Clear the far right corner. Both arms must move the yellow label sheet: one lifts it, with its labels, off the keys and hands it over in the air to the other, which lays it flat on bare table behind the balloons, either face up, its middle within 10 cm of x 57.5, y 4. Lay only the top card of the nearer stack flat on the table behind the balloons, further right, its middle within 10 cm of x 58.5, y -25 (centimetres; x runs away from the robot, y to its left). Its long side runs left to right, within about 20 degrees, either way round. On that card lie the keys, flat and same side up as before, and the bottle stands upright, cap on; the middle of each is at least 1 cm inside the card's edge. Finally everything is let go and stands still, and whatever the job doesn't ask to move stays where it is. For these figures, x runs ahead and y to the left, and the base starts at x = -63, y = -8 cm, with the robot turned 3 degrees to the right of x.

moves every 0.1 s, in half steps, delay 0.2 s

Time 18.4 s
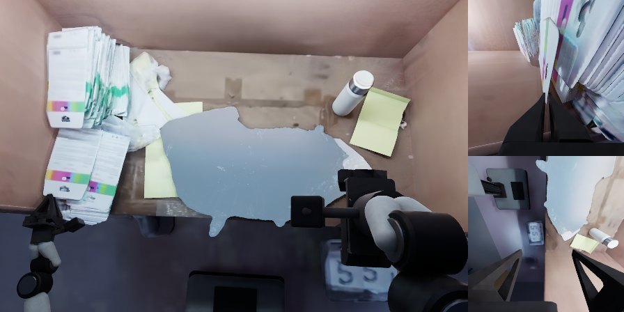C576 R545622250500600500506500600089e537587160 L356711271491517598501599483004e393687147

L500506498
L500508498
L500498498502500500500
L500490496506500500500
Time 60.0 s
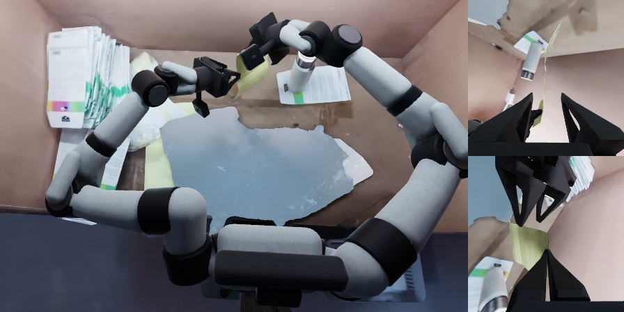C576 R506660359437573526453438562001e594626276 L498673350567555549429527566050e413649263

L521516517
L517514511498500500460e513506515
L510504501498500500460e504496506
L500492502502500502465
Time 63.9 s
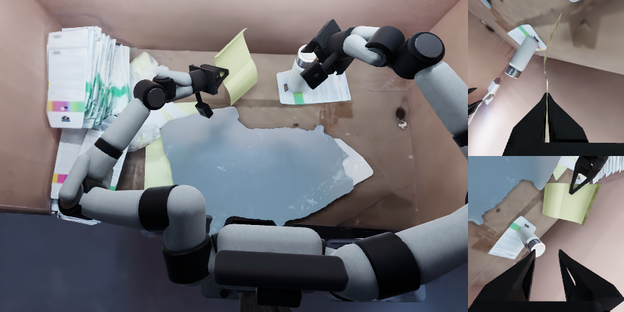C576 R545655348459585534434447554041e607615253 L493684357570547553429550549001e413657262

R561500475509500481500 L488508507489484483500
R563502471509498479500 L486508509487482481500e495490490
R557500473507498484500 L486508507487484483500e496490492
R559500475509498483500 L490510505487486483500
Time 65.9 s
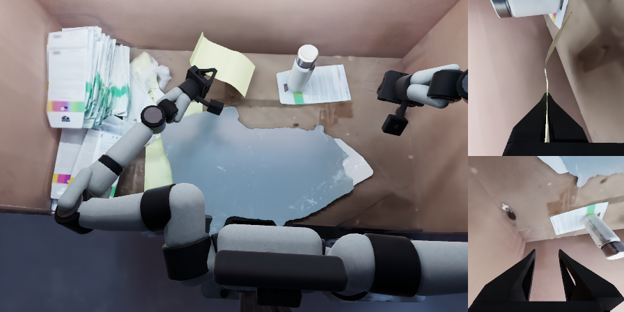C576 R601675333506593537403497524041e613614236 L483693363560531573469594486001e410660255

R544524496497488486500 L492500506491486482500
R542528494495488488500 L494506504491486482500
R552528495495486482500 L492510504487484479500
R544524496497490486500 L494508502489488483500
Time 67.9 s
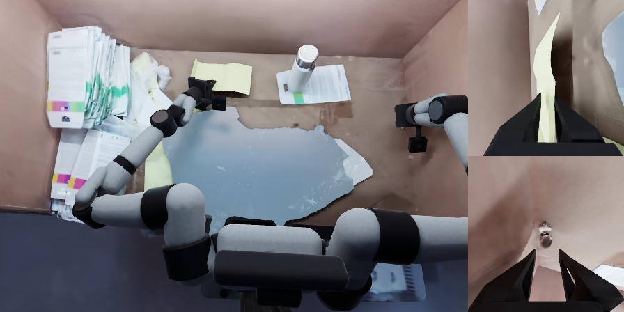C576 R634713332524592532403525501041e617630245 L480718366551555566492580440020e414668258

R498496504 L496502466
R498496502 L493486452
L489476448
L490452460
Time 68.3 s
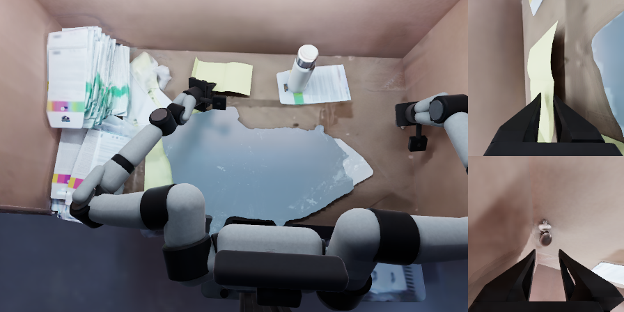C576 R634713333524591533403525501041e617630245 L480719363551560562492575434020e413665258

L489444477
L489444489
L492450494
L494456498502500502531
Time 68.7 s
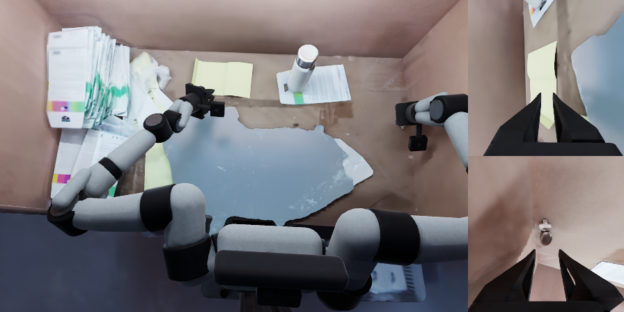C576 R634712333524591533403525501041e617630245 L479712355551562560492573432020e410654254

L494466498502500500531e502456498
L496468498502498500518e502460498
L496472500
L496474502
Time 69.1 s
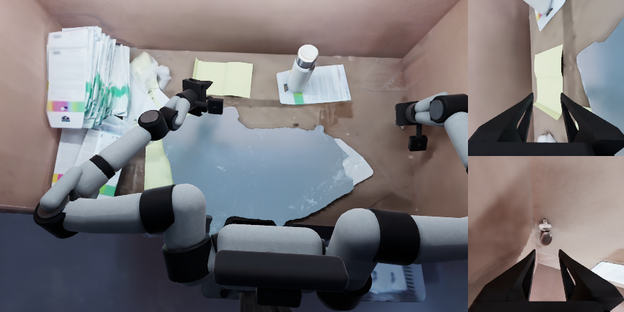C576 R634712333524591533403525501041e617630245 L478704354550561561492574433049e409646254

L502478498
L500480500
L500482500
L500482500
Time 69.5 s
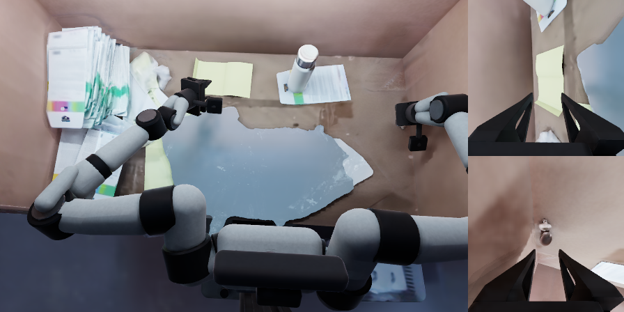C576 R634712333524591533403525501041e617630245 L478701353550562561492573432050e409642253

L500480500
L498486502
L500490504
L500492502e504488502
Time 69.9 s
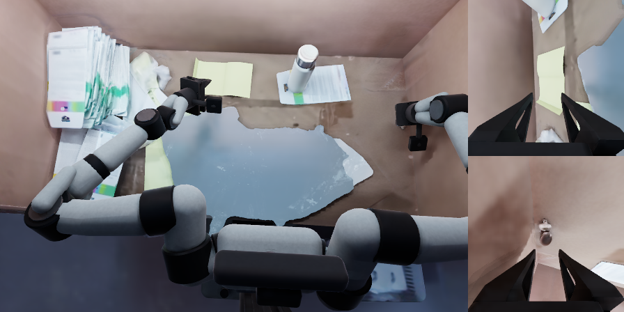C576 R634712333524591533403525501041e617630245 L478700353550562561492573432050e409640253

L500492502e504488502
L498492506
L502488506
hold
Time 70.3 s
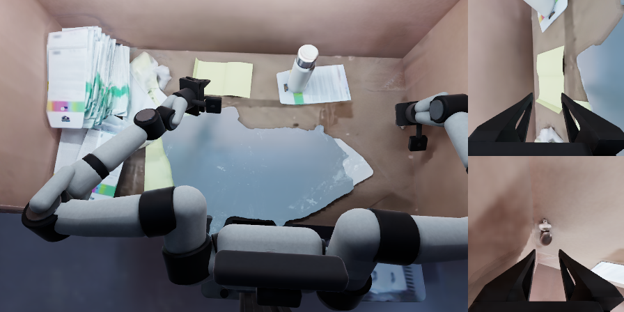C576 R634712333524591533403525501041e617630245 L477699353549562561492573432050e409638252

hold
hold
hold
hold
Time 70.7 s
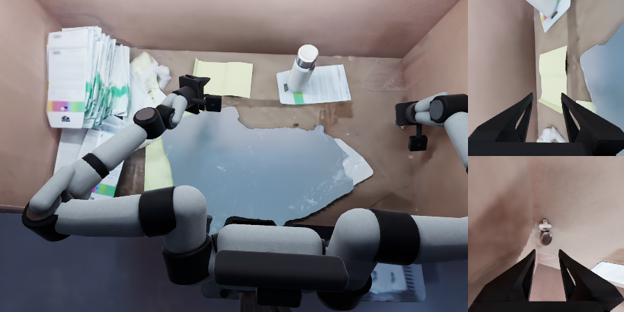C576 R634712333524591533403525501041e617630245 L477698353549561562492574433050e409639253

hold
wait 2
R503512510
R507524520500498498500
R509536524
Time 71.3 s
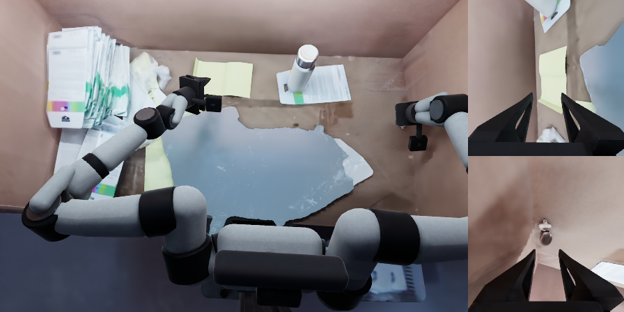C576 R634712333524591533403525501041e617630245 L477698353549561562492574433050e409638253

R507548518
R507546510
R504540508
R504530504
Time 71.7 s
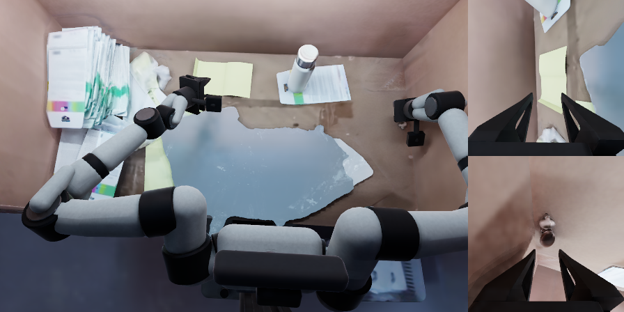C576 R636718338525591534404526500041e617635249 L477698353549561562492574433050e409638253

R504528500
R502518498498498502495
R502510498498498502495
R504504498500500500490
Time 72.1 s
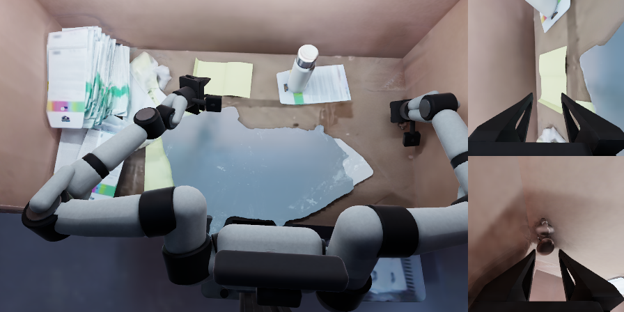C576 R636723340524591534403526499040e617638251 L477698353549561562492574433050e409638253

R504502496500502500490
R502504494498502500490
R504504494498500498490
R504504496498500498495
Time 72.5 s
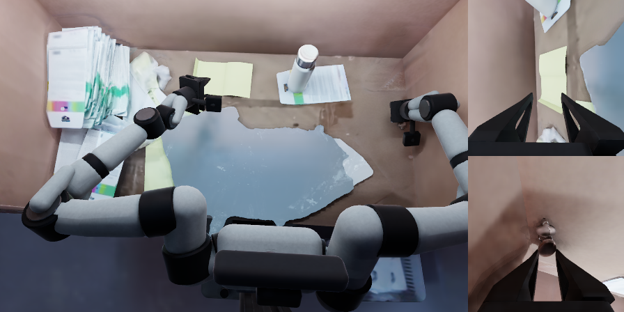C576 R636723340523591535403525499029e617639252 L477698353549561562492574433050e409638253

R502504496498500500495
R494488496498500500495
R488472499498500500505
R464450506
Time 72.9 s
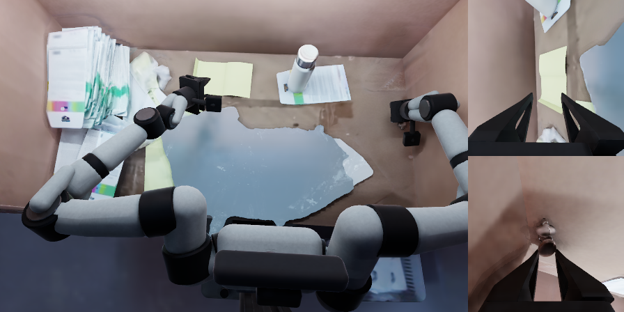C576 R636723340524591535403526499029e617638252 L477698353549561562492574433050e409638253

R443434515
R439432521
R443442517
R464470508
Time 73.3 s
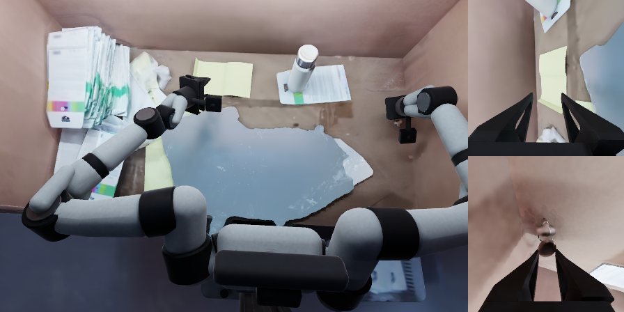C576 R629716341524591533403525499029e616635251 L477698353549561562492574433050e409638253

R480488505
R494496502
R496498500
R496498500
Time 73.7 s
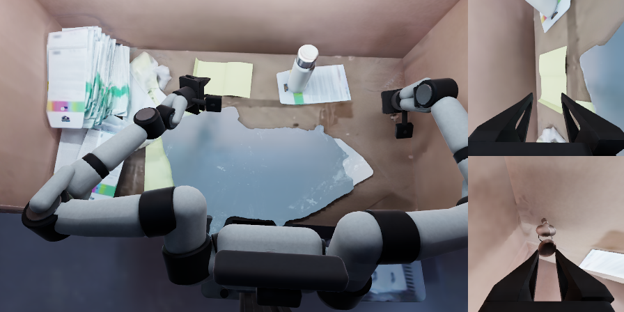C576 R624710342524591534403526499029e616633251 L477698353549561562492574433050e409638253

R496498500
R496496500
R498496502
R498496502
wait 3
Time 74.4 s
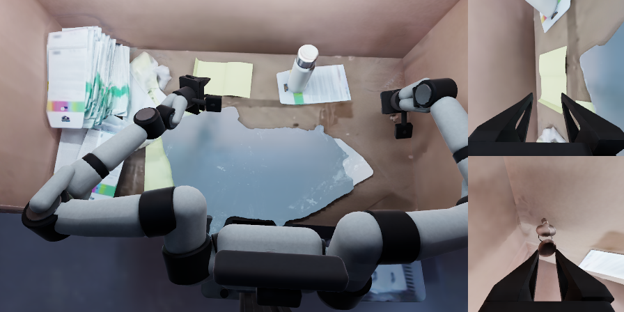C576 R623711342524591534403526499029e615633252 L477698353549561562492574433050e409638253

R477498519502502500500
R456500540502504500500
R437502553500504502500
R443502553
R445498553502504500500
R447498551502506500500
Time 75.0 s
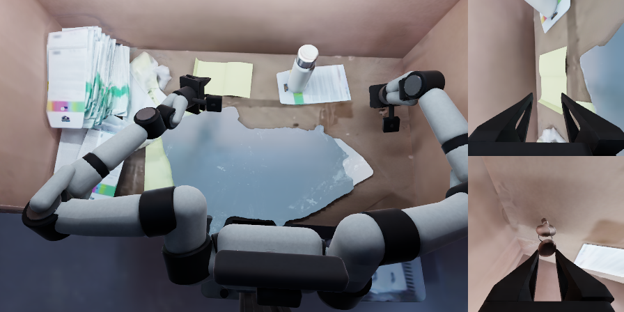C576 R615712348525591533403526501029e613636258 L478698353550561562492574433050e409638253

R445500551
R445500551500504502500
R443502549500506502500
R441506549
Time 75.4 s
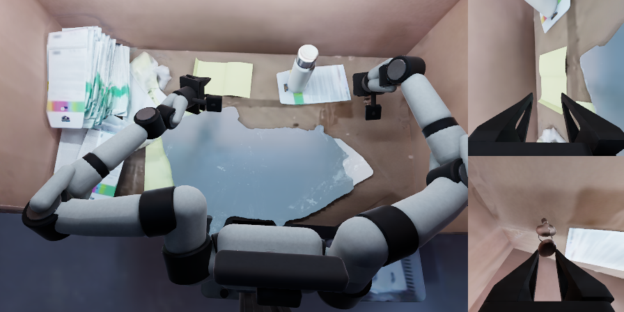C576 R604712358526591532404526504029e607640268 L478698353550561562492574433050e409638253

R444506543500504500500
R444518535
R444528529
R459524520
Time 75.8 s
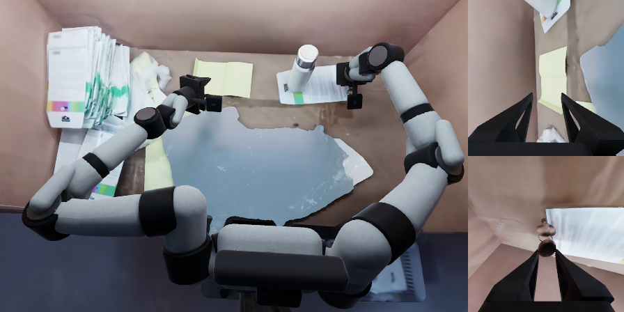C576 R593714367527591531404527506029e600644277 L478698353550561562492574433050e409638253

R469528514
R479538511
R492540504
R494534502
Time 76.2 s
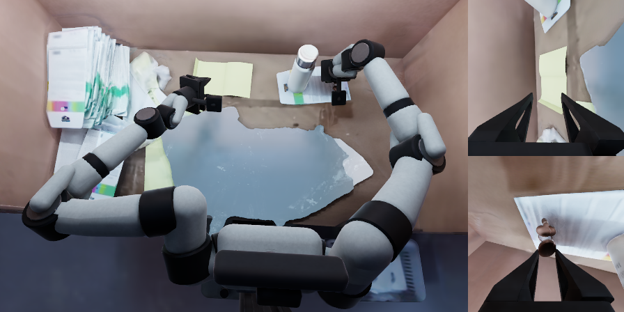C576 R584717371526591532403525506029e594646281 L478698353550561562492574433050e409638253

R506518502500502500519
R508508502502504500519
R506504502502504502513
R508504498
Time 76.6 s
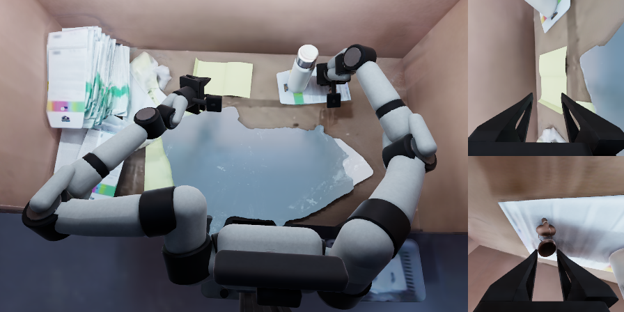C576 R582722372527591532404526506039e593649282 L478698353550561562492574433050e409638253

R506504498
R506504498
R506504498
R506482494
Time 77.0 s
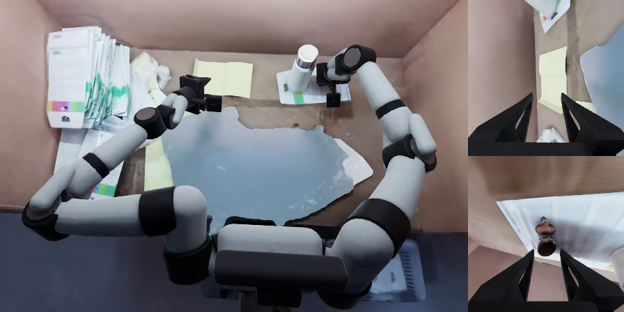C576 R582723372527591532404526507046e593649282 L478698353550561562492574433050e409638253

R503460490
R509438475
R514422463
R525416447
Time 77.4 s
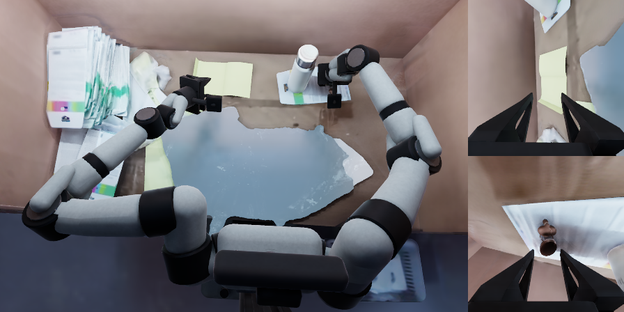C576 R582720370526591531403524508046e596647280 L478698353550561562492574433050e409638253

R537416436
R535428440
R531436450
R517464473
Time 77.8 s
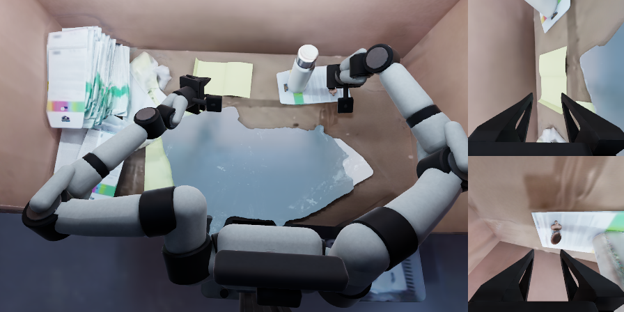C576 R585705359525591532403524507046e604637271 L478698353550561562492574433050e409638253

R508486492
hold
hold
hold
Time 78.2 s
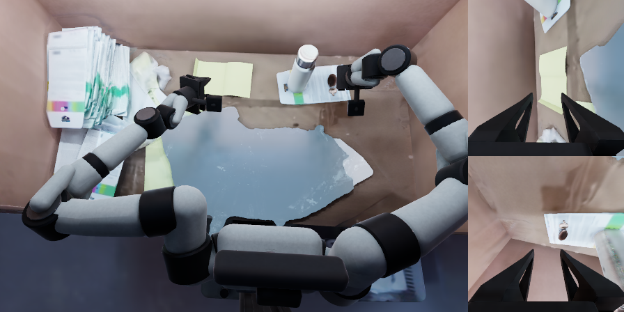C576 R588698355527591533404525508046e607631265 L478698353550561562492574433050e409638253

hold
hold
hold
hold
hold
